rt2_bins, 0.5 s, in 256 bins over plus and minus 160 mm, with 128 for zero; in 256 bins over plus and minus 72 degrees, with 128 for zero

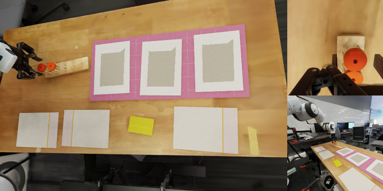R 650 430 72, 1 0 -100, 99 15 1, 57. Camera 425 -196 706, 15 26 -95, 2 -96 -26

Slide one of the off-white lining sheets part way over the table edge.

0 73 92 150 128 128 138 146
